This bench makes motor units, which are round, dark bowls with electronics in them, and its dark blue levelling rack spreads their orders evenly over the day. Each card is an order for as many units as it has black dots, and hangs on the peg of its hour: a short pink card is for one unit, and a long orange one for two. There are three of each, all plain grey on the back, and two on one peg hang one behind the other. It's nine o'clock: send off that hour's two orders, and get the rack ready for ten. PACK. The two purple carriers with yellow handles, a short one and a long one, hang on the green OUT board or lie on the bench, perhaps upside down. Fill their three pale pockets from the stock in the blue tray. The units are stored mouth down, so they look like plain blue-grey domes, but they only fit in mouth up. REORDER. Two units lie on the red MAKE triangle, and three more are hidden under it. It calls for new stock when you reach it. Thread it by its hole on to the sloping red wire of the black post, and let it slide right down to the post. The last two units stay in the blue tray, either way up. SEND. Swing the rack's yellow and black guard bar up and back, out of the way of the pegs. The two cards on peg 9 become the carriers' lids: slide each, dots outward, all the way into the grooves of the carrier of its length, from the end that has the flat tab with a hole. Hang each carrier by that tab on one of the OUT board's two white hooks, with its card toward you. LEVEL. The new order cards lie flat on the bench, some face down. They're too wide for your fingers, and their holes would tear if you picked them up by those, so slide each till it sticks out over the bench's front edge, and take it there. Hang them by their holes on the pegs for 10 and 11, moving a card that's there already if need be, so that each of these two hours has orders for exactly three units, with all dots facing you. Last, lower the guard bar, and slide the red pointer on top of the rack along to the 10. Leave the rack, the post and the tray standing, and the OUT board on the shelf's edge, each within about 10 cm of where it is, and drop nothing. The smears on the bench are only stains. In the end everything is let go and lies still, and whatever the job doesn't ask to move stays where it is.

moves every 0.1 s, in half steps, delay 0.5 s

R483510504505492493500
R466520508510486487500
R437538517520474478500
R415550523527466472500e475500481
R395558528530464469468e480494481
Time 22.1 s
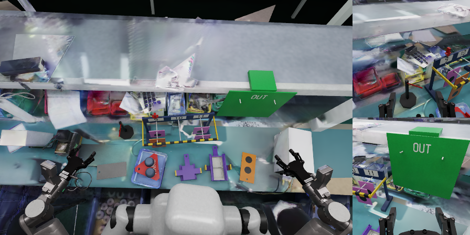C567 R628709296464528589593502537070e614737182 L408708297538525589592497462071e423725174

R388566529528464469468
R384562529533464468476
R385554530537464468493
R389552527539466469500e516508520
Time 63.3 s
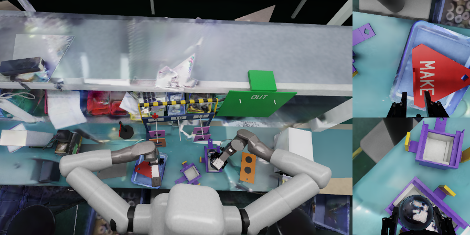C567 R567786294470591472431500572061e635680267 L481783292502600493401500485030e403696274

R500532500e509540499
R498526499
R499520497
R501518498
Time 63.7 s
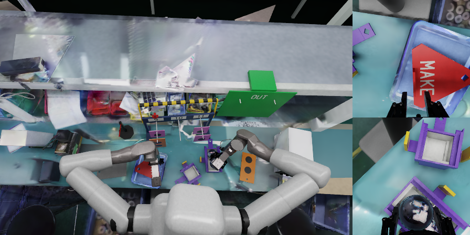C567 R566787295470591472431500572061e635681267 L481783292502600493401500485030e403696274

R500516500e503518499
R501510498e503516497
R499504497
hold
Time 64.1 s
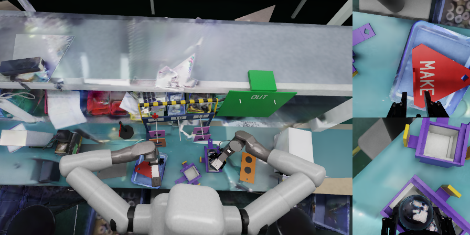C567 R566793295470591472431500572061e635687268 L481783292502600493401500485030e403696274

hold
hold
R500500500500500500514
R500500500500500500510
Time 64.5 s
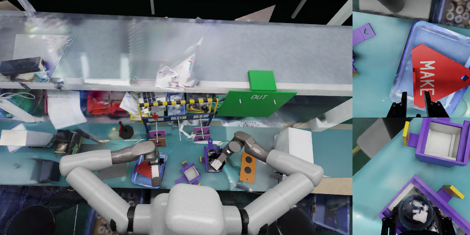C567 R566795295470591472431500572061e635689269 L481783292502600493401500485030e403696274

R500478500500500500508
R500456500
R498448506
R498452506
R498470504
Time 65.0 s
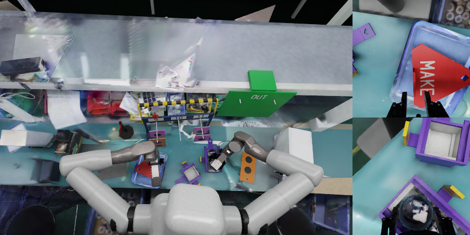C567 R566795295470591472431500572065e635689268 L481783292502600493401500485030e403696274

R498488504
hold
hold
hold
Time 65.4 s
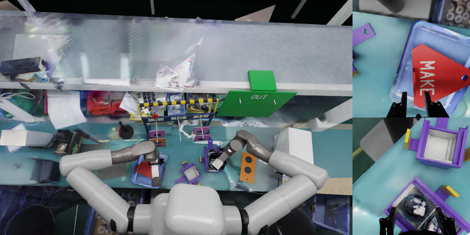C567 R567788294470591471431501572069e637687266 L481783292502600493401500485030e403696274

L501520503498500499500
L501538503494498500500
L499548497491498501500
L499548497494500500500e516496518
L500542496e515488517
L494532500
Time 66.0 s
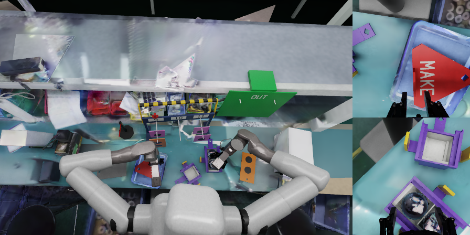C567 R566786295470591472431500572069e637686265 L481783292502600493401501485030e403696275

L496518500499500502470
L498508499499500502470
L498502499500500500482e506484507
Le505484504
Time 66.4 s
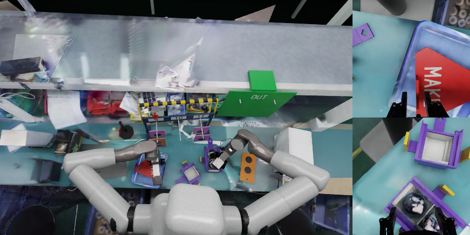C567 R566786295470591472431500572069e637686265 L482792292503599488401501484030e405697277

hold
hold
hold
hold
